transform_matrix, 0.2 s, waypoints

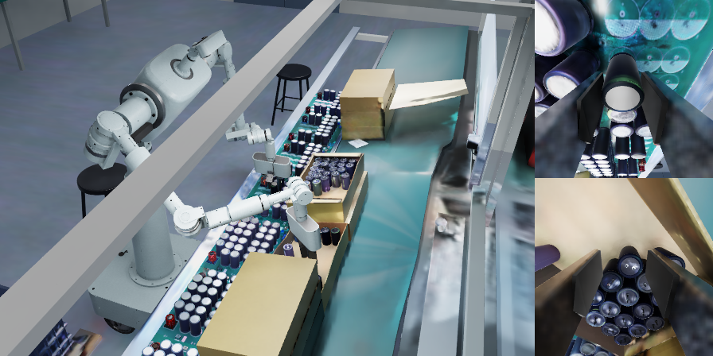R 622 -228 140, 18 4 -98, 73 -68 11, 45. L 333 233 67, 0 26 -97, -100 -2 0, 35. Camera 928 -1468 1339, -29 77 -56, 94 35 0
right matrix: 0.664 0.727 0.177 0.622 0.733 -0.679 0.038 -0.228 0.148 0.105 -0.983 0.140; gripper: 0.045
left matrix: 0.017 -1.000 0.000 0.333 -0.965 -0.016 0.261 0.233 -0.261 -0.004 -0.965 0.067; gripper: 0.035

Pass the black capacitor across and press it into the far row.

right matrix: 0.663 0.727 0.177 0.627 0.738 -0.674 0.004 -0.233 0.122 0.128 -0.984 0.139; gripper: 0.044
left matrix: 0.016 -1.000 -0.001 0.329 -0.968 -0.016 0.249 0.233 -0.249 -0.003 -0.968 0.066; gripper: 0.024
